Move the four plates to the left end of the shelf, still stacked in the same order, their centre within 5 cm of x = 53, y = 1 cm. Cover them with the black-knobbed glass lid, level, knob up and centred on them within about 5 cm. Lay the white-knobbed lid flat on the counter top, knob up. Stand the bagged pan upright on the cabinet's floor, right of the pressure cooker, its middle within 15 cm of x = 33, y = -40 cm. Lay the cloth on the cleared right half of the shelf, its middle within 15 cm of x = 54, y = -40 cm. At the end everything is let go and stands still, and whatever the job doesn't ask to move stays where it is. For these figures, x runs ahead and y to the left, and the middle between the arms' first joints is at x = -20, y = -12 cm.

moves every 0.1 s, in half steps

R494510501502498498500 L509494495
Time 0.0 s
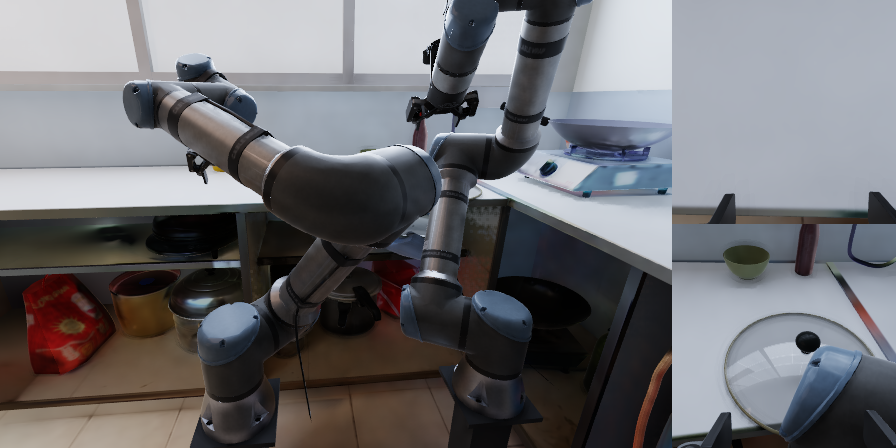C521 R561517460510559580599492493088 L424555472495588547599500511088

R490522501 L519488490502498500500
R484532500504496496500 L528482485
R482538500503496494500 L534478482504496502500
R480540500503494494500 L536476482
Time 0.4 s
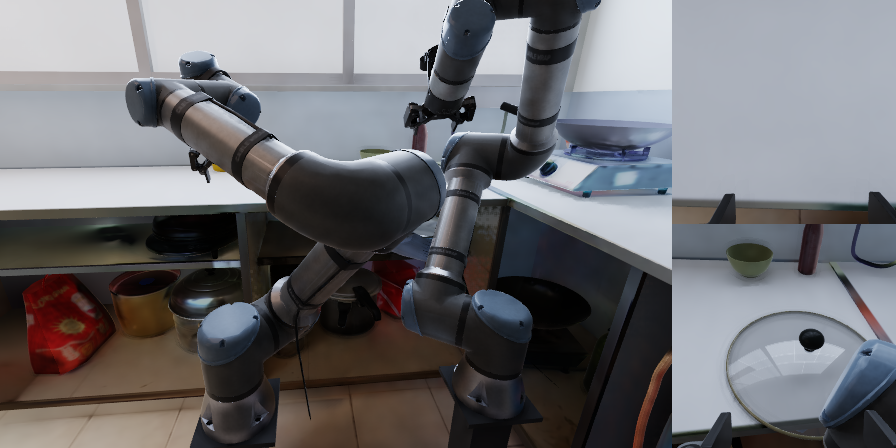C521 R559520460510558581599491495088 L427554470494588547599500512088

R478542501503494494500 L538474482504496502500
R478544501503494494500 L538474480
R478544503503494494500 L538474480504496500500
R484534502503496494500 L528480485
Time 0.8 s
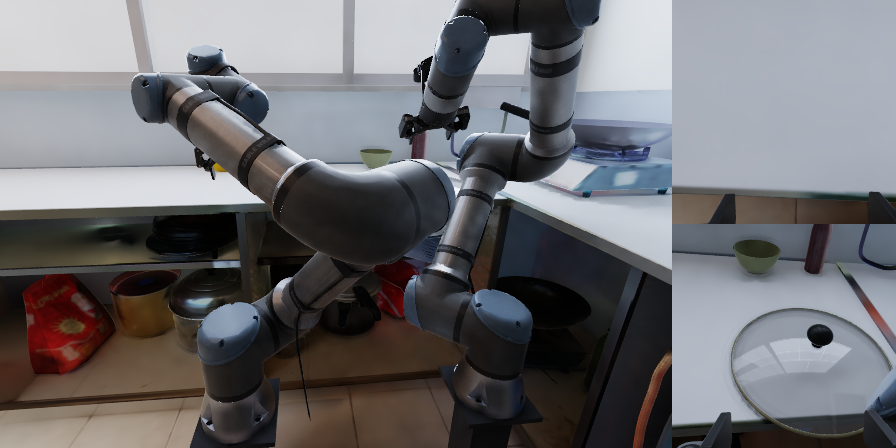C521 R557524460509557582599488497088 L431552468494587548599500513088

R486534502503496494500 L530480484502496500500
R486536502503496492500 L530480484504496500500
R486540502503496492500 L534478482
R486544502503496492500 L536476480504496502500
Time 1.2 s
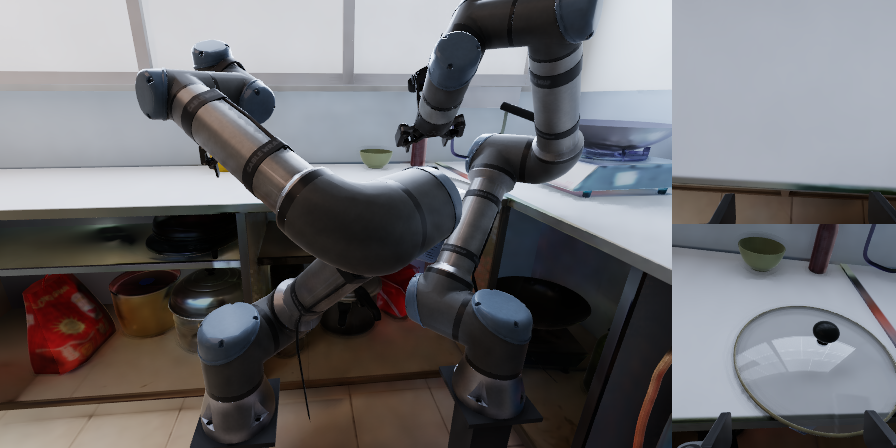C521 R555529460510555583599485499088 L435549466493587549599499515088

R486546502503494490500 L538474480
R486546502505494489500 L538474480504496502500
R486546502505494489500 L538474480504496502500
R484546500505494489500 L538474480504494502500
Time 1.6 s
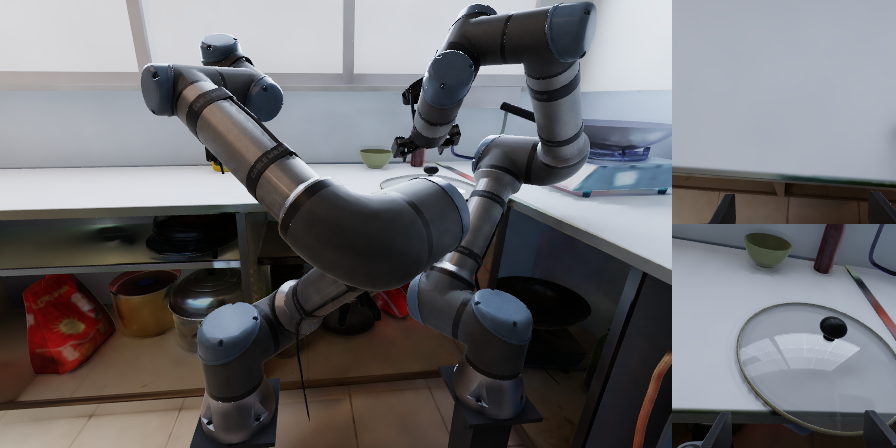C521 R553535460510553584598480501088 L440546464492586551599500517088

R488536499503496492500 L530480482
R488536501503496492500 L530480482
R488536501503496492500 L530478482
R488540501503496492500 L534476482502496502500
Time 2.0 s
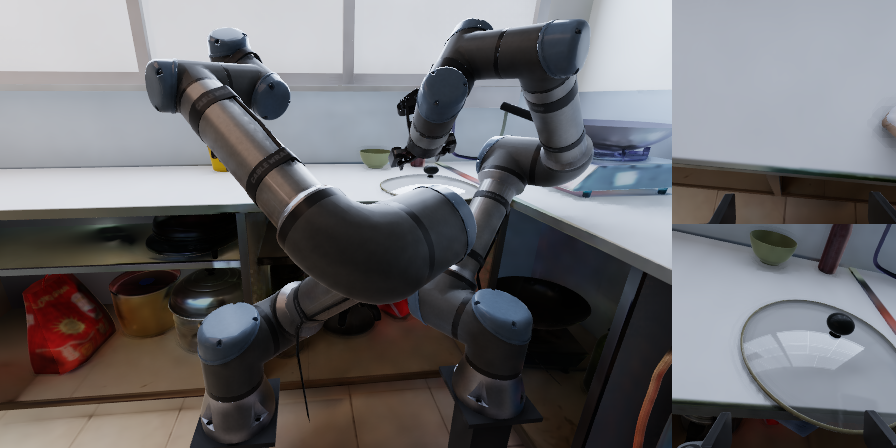C521 R552539460511552585597477502088 L443544462491585551598500518088

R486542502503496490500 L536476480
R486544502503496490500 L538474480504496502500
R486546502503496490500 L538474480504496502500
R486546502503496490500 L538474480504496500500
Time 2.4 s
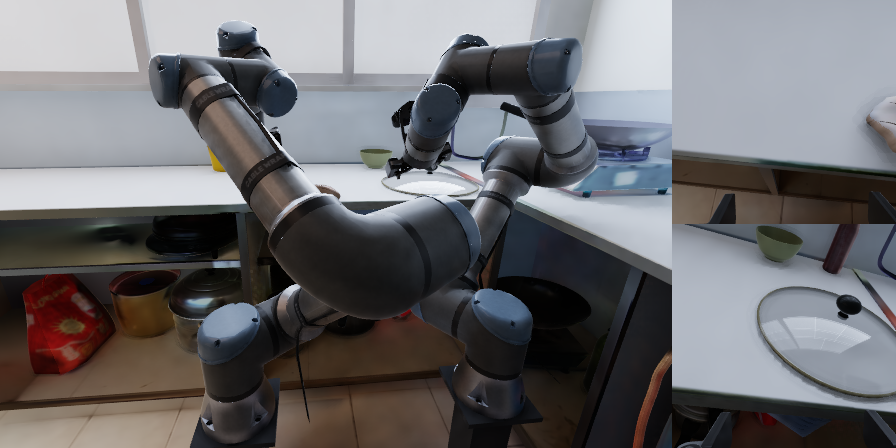C521 R550545461511550586596472503088 L448541460489585552598500520088

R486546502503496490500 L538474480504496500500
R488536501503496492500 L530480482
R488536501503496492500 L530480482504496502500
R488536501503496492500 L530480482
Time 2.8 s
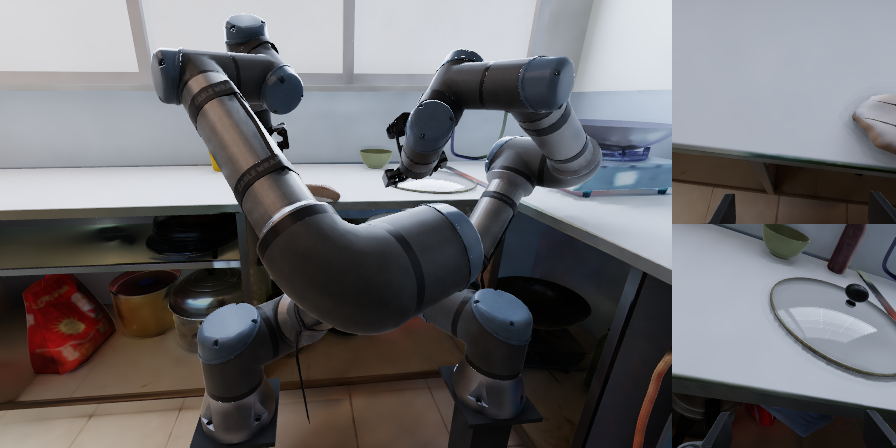C521 R549549461512549587595469505088 L452539457489584553598500521088

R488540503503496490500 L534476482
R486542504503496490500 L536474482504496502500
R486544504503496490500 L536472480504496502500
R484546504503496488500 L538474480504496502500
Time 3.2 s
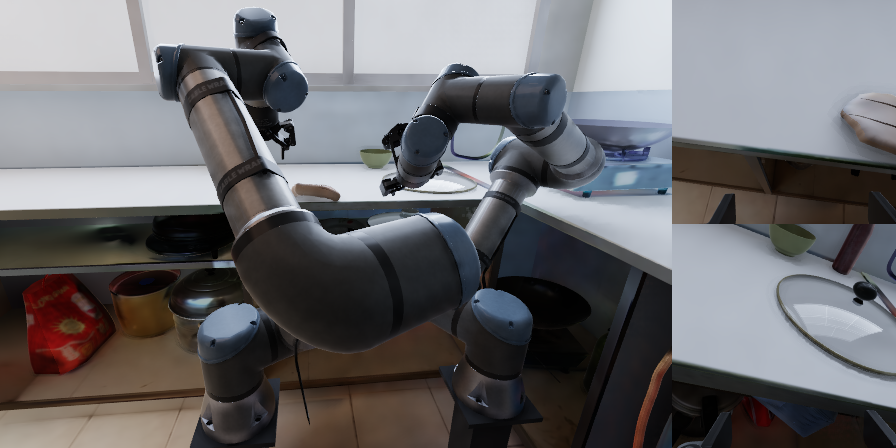C521 R547554461512547587593465506088 L456536455488583554597500523088

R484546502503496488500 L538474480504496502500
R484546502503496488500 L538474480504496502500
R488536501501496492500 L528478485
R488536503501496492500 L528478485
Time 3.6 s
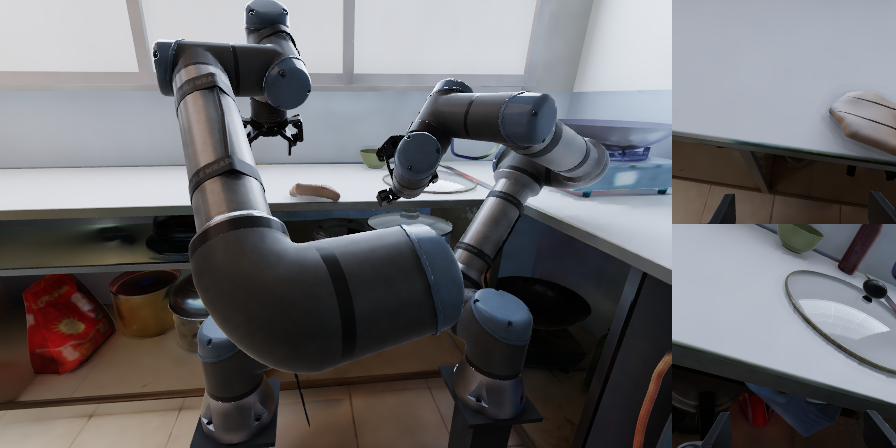C521 R545560461513546588592460507088 L460533453486582555597500524088

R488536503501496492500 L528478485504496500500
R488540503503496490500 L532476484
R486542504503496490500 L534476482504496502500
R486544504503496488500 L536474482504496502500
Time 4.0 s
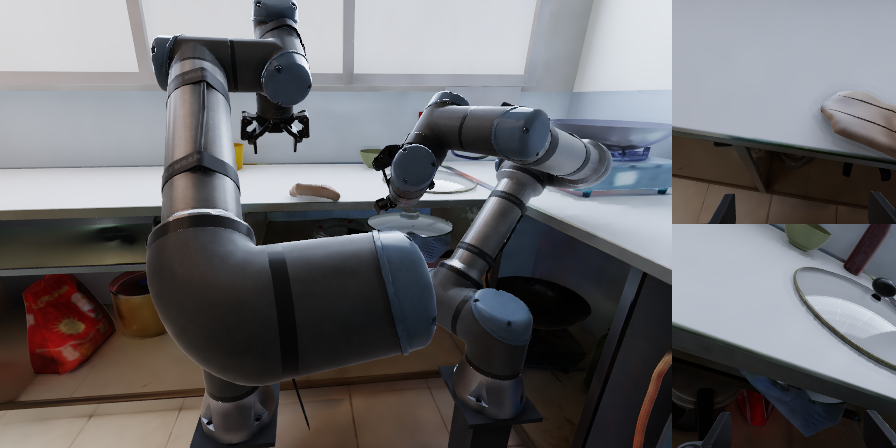C521 R544564462513545589590457508088 L464531451486582556597500525088

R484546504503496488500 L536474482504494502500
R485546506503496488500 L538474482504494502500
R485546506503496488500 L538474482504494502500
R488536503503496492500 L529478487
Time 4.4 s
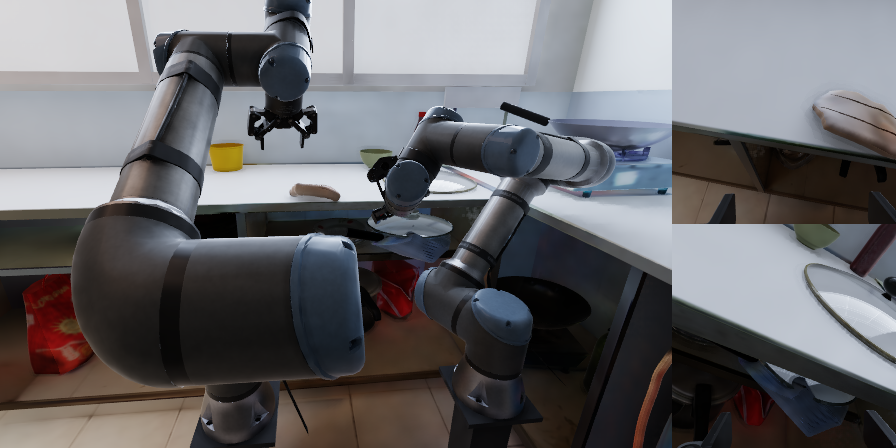C521 R542570462514543589587452509088 L469528448484581556596500528088

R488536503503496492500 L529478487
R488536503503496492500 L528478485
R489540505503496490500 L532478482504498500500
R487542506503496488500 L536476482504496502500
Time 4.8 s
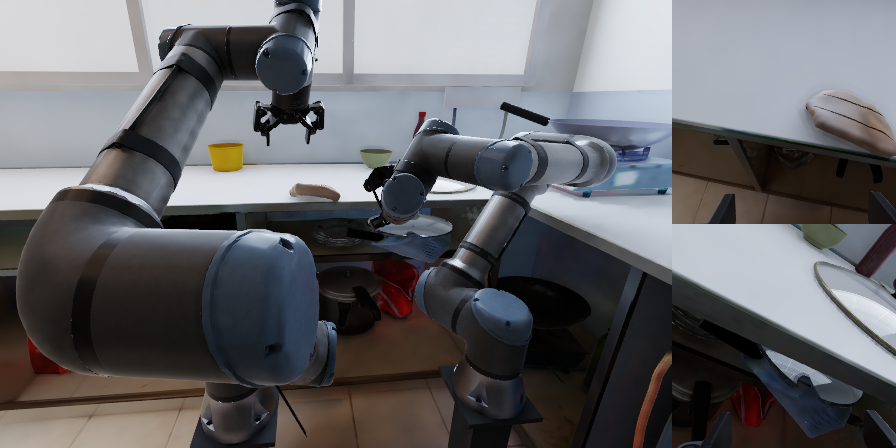C521 R541573463514542590586450510088 L472526447483580557596500529088

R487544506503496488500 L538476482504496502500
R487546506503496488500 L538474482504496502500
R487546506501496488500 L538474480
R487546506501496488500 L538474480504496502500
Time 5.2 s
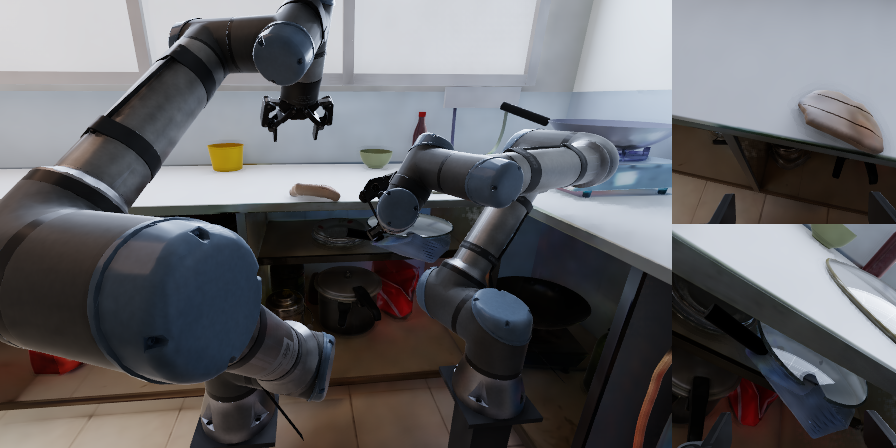C521 R539579463515540590583445511088 L476523444482579558595500530088

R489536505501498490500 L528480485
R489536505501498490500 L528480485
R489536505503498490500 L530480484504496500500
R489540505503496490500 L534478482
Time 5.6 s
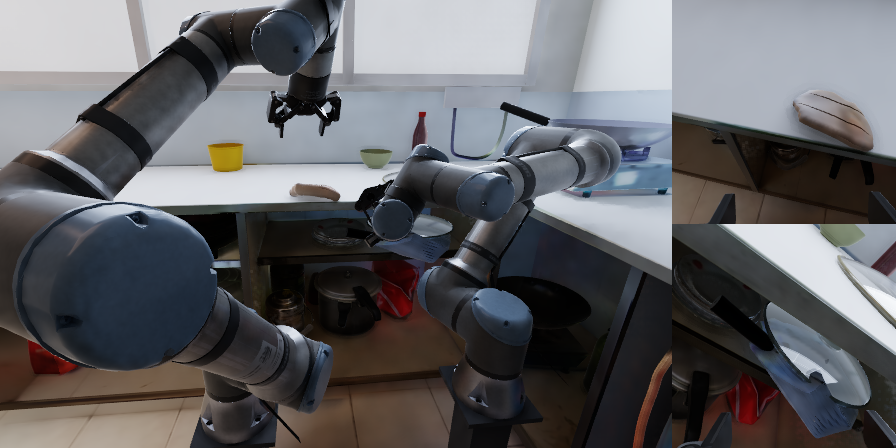C521 R538584464515539591580441512088 L480521442481578559595500531088

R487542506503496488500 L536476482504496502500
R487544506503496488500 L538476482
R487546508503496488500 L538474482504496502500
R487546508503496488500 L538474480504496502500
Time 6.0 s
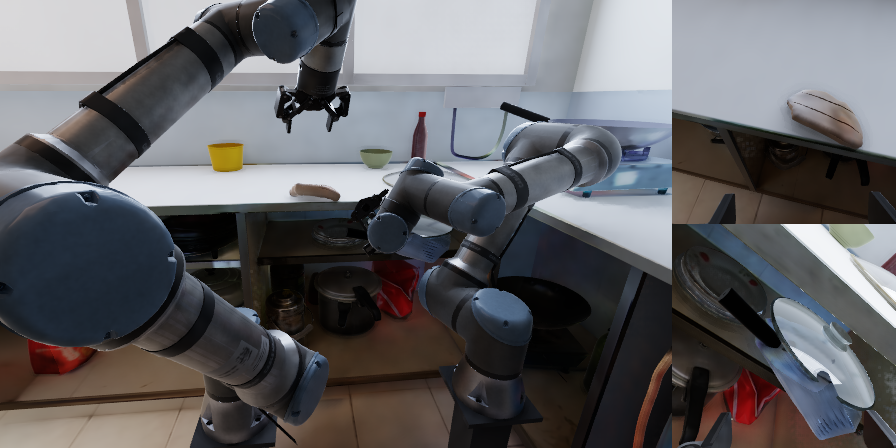C521 R536589465516537592577437512088 L485518440479578560594500533088

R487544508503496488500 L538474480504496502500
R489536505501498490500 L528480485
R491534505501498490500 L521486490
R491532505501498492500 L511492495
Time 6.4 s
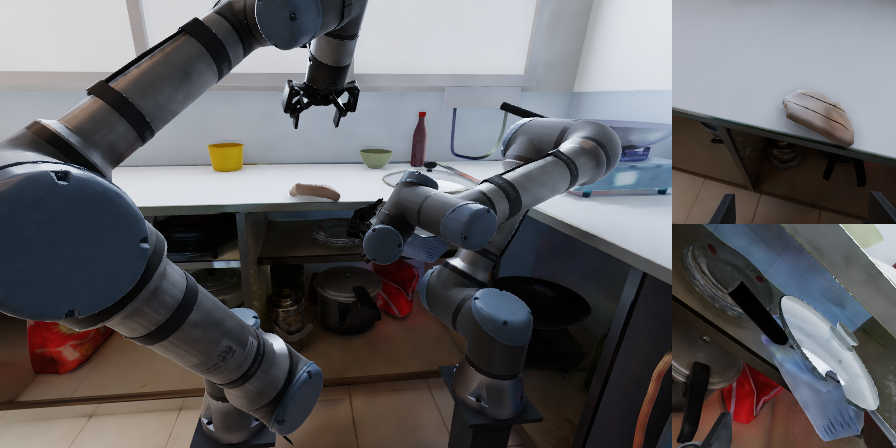C521 R535594465516536592574434513088 L489516438478577560594500534088

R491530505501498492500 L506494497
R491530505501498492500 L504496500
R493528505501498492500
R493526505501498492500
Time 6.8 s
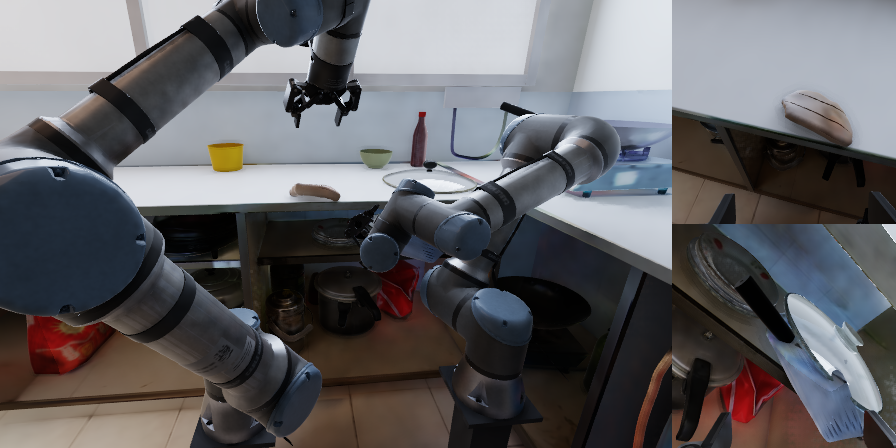C521 R534597466517535592572431513088 L489515437478576561594500534088

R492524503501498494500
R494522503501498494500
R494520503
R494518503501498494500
